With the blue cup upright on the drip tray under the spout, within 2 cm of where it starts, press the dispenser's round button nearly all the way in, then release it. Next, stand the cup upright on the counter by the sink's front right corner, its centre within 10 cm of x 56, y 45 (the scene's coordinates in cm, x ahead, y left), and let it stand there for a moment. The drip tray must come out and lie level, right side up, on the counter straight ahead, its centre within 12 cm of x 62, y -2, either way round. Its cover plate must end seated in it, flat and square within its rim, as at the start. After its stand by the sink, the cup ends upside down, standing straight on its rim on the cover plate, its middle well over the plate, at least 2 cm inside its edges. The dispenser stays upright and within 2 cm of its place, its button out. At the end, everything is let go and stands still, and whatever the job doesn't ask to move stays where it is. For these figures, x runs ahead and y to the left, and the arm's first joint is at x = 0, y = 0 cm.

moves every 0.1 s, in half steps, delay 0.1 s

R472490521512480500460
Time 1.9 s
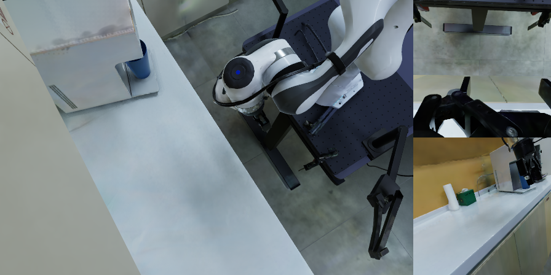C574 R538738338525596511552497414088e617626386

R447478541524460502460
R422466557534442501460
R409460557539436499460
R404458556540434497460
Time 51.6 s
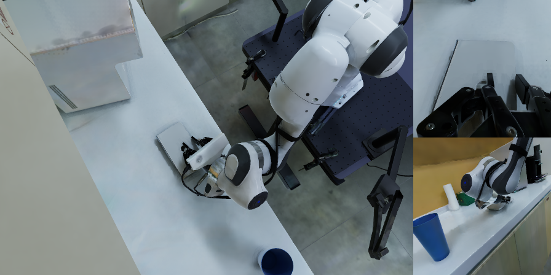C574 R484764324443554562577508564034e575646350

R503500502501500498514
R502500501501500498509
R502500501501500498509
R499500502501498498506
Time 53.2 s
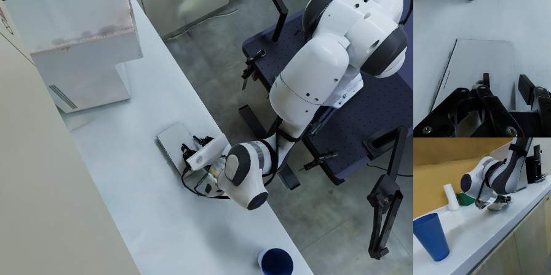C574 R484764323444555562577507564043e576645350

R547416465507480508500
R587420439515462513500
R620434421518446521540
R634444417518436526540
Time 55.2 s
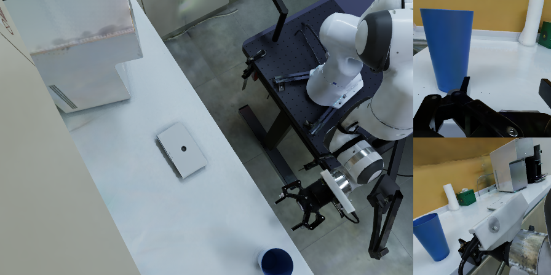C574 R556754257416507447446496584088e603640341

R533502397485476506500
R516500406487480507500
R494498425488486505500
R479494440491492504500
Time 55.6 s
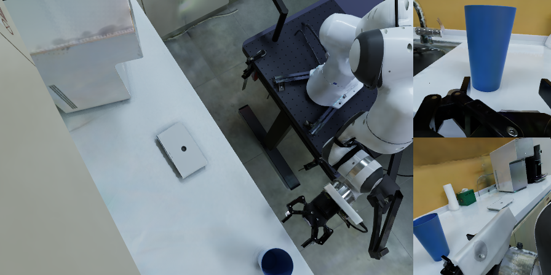C574 R562757245422504437437497578088e601645335

R482490458492494502500
R490486469492496502500
R498484476493496501500
R502482480495494502500
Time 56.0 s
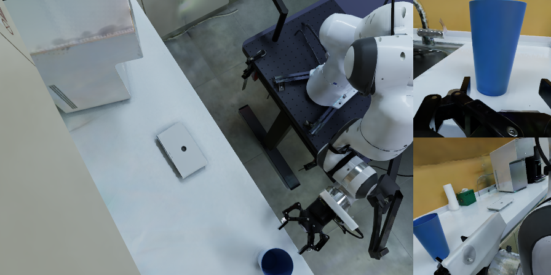C574 R559758241423503437437497577088e599648332

R501482482495494502500
R501482482495494502500
R499484486495496502500
R499488490
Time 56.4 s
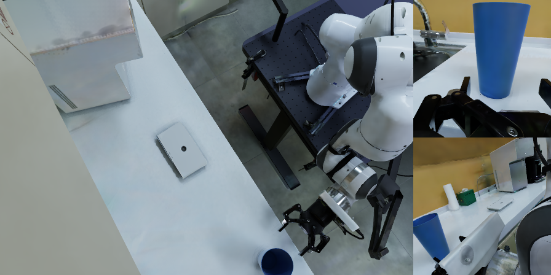C574 R559757239424502435435497576088e599648332

R500492496
R502496501
hold
R503498504
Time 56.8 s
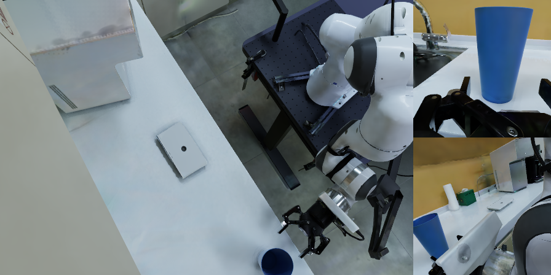C574 R559756238424501435435498576088e599648332

hold
hold
hold
R501498503
R501498503
hold
R501498503
R501498503
R501498503
R501498503
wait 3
R484500491
R466500479
R459500468
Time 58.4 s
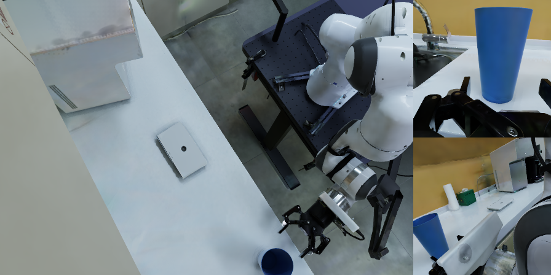C574 R559756238424500435435498576088e599648332

R455502458
R455508454
R456514452
R457518453
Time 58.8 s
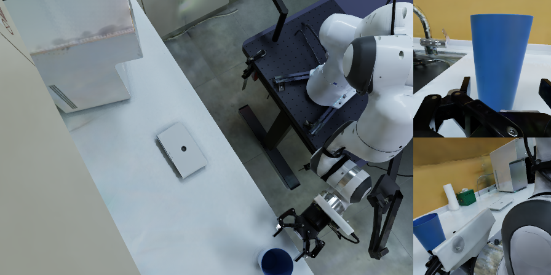C574 R554753235425498434434499576088e599648332

R459522454
R467526461
R468528464
R469528465
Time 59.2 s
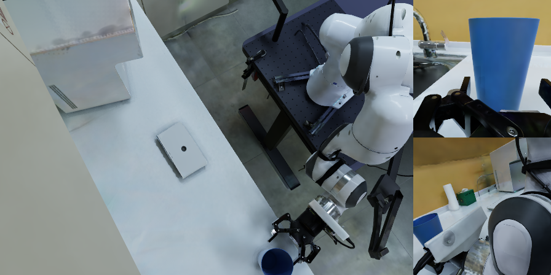C574 R550753232425498434434500575088e597649332

R470526467505502498500
R470526467505502498500
R470524467505500498500
R474524469506500497500
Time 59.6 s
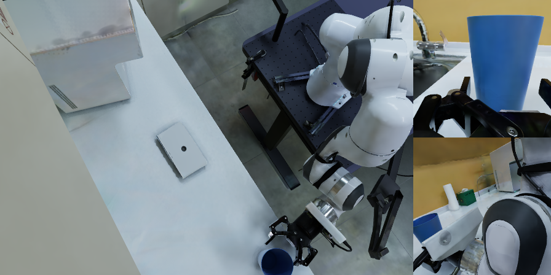C574 R548753230424498435435500576088e596650331

R473524471506500497500
R474524472505502498500
R478524474505502498500
R481524476507500499500
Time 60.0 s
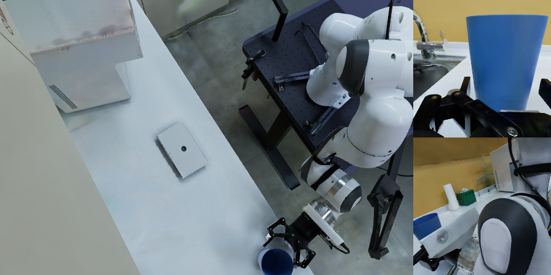C574 R546753228424498435435501576088e596650330

R482526479507500499500
R483524481507500499500
R483524481507502499500
R484524480507502499500
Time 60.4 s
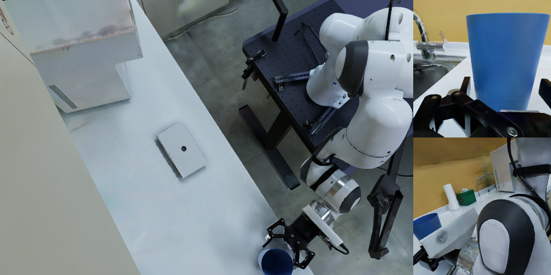C574 R546753228424498434434501576088e595651330

R486520483505502498500
R492516486
R498508492
R502502497
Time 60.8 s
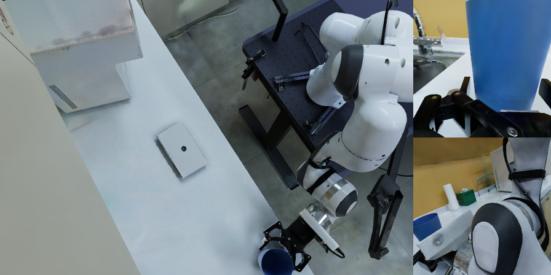C574 R544756226424500435435499576088e594653329

R504498500
R505494503
R503494504
R502494505
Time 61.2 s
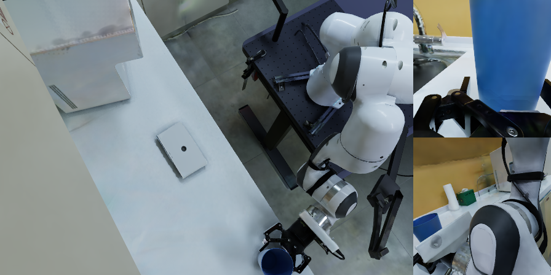C574 R544757225424500435435499576088e593653328

R500494504
R500494504
R500494504
R500494504
R500494504
R500494504
R502496505
R502496505
R502498505
R502500505
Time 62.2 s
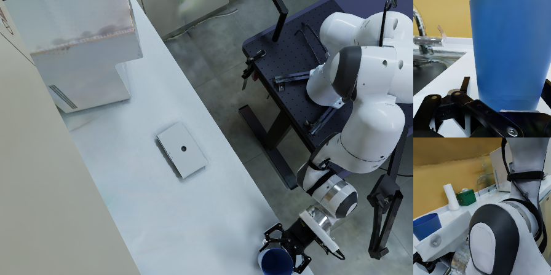C574 R544756225424500435435499576088e593653328

R502502505
R502502505
hold
hold
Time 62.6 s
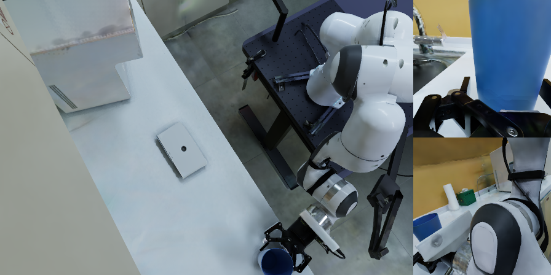C574 R544756225424500435435499576088e593653329

hold
hold
R498500499500500500460
R500500500500500500460
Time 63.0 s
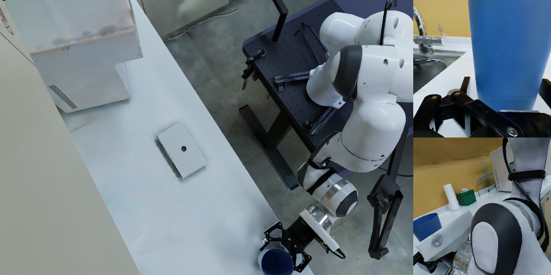C574 R544756226424500435435499576088e594653329

R500500500500500500460
R500500500500500500460
R500500500500500500460
R500500500500500500460
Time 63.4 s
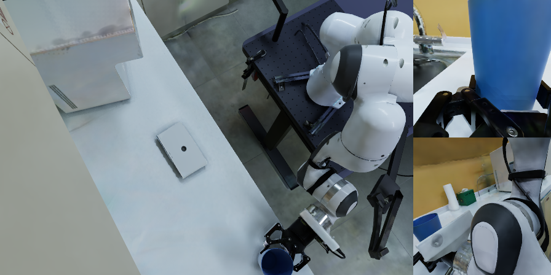C574 R544756226424500435435499576072e594653329

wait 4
R493468508492500493490
R489436515485502489490
R470418541465510476490
R455412564448520466490
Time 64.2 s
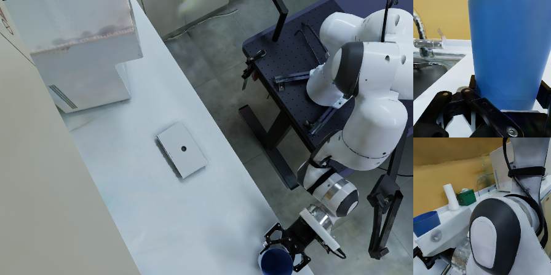C574 R543752226424500435435503576072e594651331

R446426584437526458490
R442444591431530455490
R442456591428530457490
R440460590424532460490
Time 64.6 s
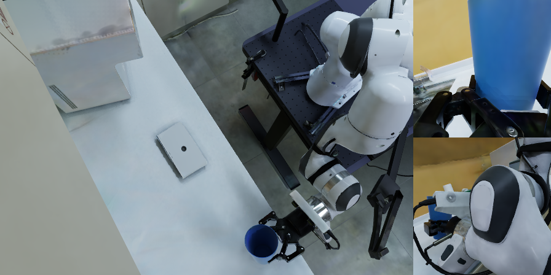C574 R534742237415499447450538578072e595644339

R438464589421532465490
R439466588420532467490
R439470588417532472490
R440472586416532474490
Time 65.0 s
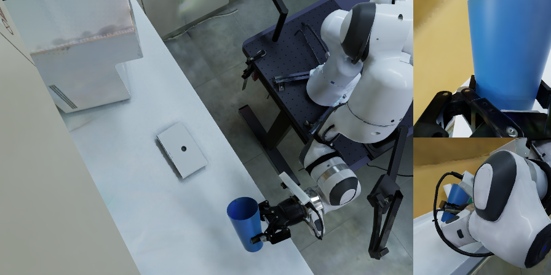C574 R525737250407499462474573563072e595640344

R440474586415530480490
R440476586414530482490
R440480586414530486490
R440482586413530488490
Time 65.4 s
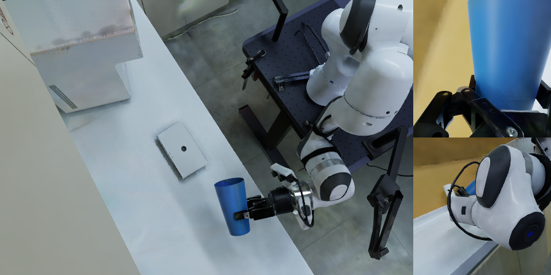C574 R515735264402499478492595529072e594639347

R440482586413530492490
R440484586413530495490
R440486586413532499490
R440488586411532503490
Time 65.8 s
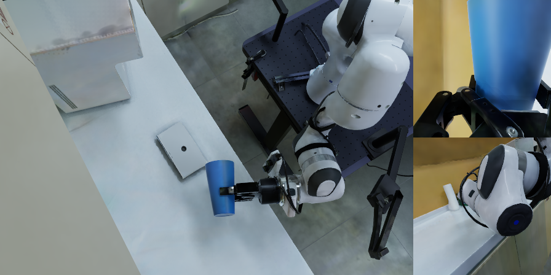C574 R505733277400499495499599487072e593638349

R440490583411532507490
R436492581412532510490
R433492579414532514490
R430494575415532517490
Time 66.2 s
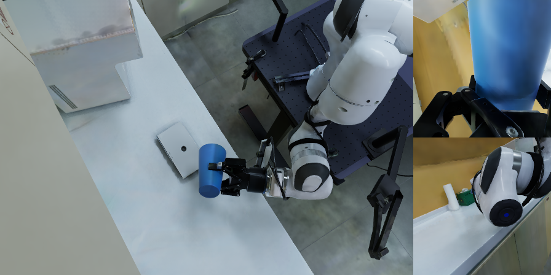C574 R497733291401498512492584446072e591638351

R428496574415532521490
R428500574415532525490
R428506572417534529490
R428512572419534530490
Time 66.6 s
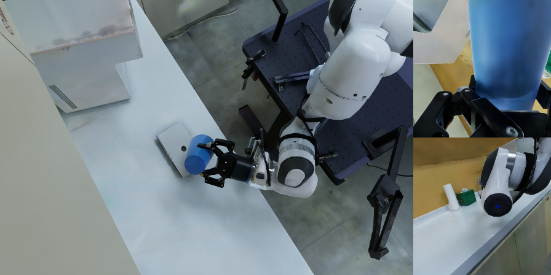C574 R488731305404498528476553419072e588638353

R424518570419536530490
R424522570418536532490
R441528545443526523490
R460538519468516516490
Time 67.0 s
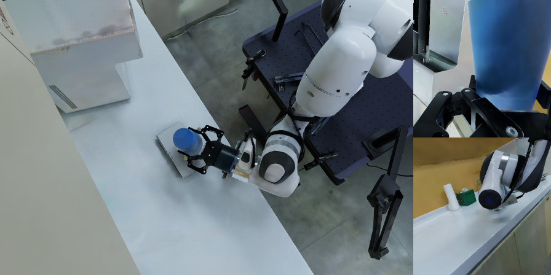C574 R479731318410500543457513411072e584639353

R477546496484510507490
R486550488493506505490
R489548487495506504490
R489544487497506505490
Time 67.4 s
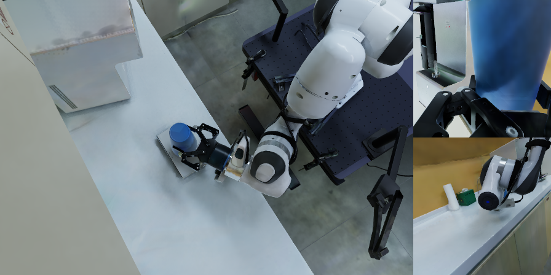C574 R477736320411501546454504411072e581642352

R488538489497506505490
R489534487497504505490
R489530487497504505490
R491526488499504506490
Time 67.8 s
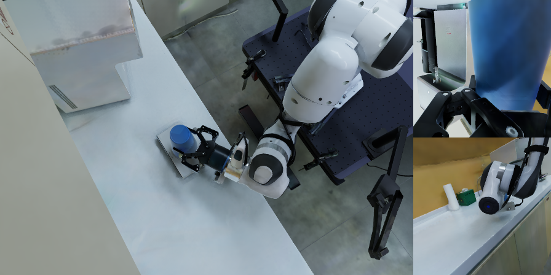C574 R477740320412502547453503412072e578644350

R490524490498504508490
R489522487498504508490
R489518487499504506490
R489516487499504506490
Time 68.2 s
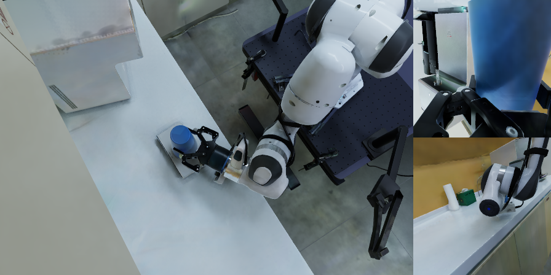C574 R477742321412502547453503412072e577645349

R489512487499504506490
R489510487499504506490
R491510488499504506490
R491512488499502506490
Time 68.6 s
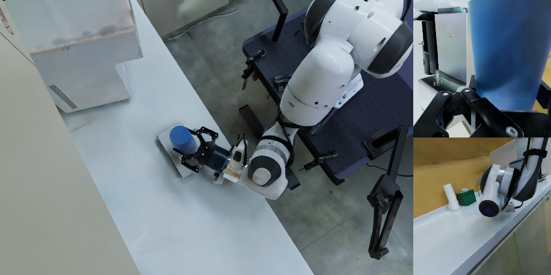C574 R476742320412501548453502412072e577645349

R496512491
R498508495
R499508497
R500508500
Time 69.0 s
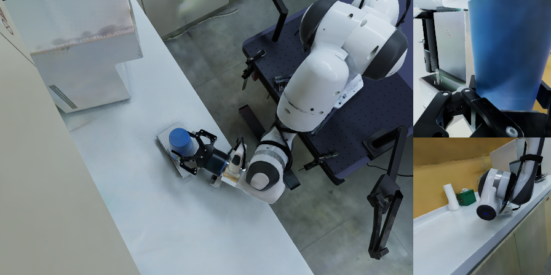C574 R475743319413499549451501413072e575648347

R501508503
R501508503
R501508503499498497516
R501508503499498497516
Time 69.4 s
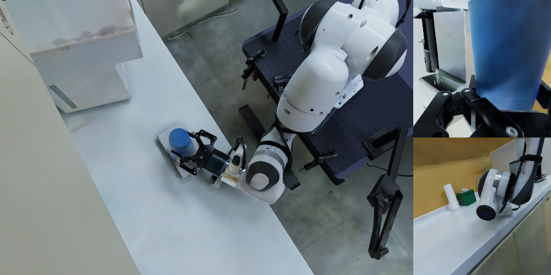C574 R475743319413498549451501413072e575648347

R502508501499498497516
R501506503499500497513
R501492503
R502486501
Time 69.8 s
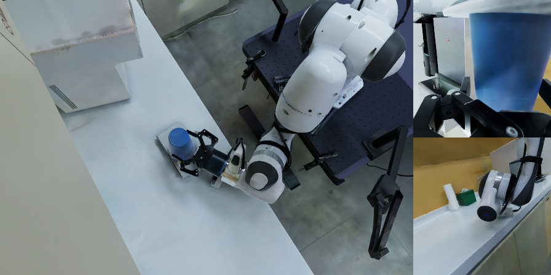C574 R475746319412501548452501412088e574648346

R502484501
R502484501
R502484501
R502484501
R502486501
R515482494
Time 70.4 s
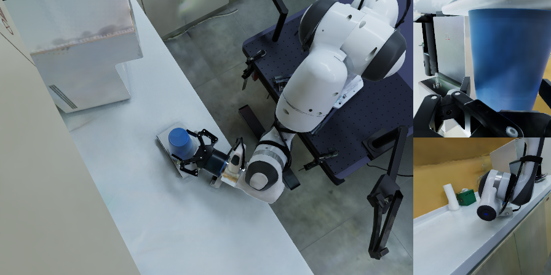C574 R475744319412500548452501412088e575648346

R527480488
R553476475
R570472466
R568476469
